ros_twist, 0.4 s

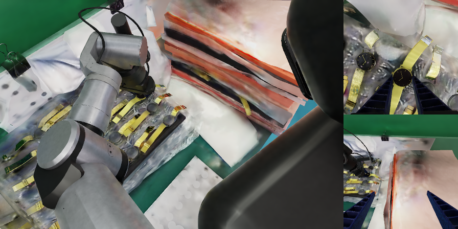R 343 -314 490, 79 23 -58, 29 -96 2, 103. L 502 4 144, 18 -22 -96, -77 -64 1, 38. Camera 80 179 775, 40 -29 -87, -59 -81 0

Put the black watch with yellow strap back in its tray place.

right_twist: {linear: {x: 0.000, y: 0.000, z: 0.000}, angular: {x: 0.00, y: 0.00, z: 0.00}}
right_gripper: {position: 0.103}
left_twist: {linear: {x: 0.001, y: 0.000, z: -0.021}, angular: {x: 0.00, y: 0.00, z: 0.00}}
left_gripper: {position: 0.024}
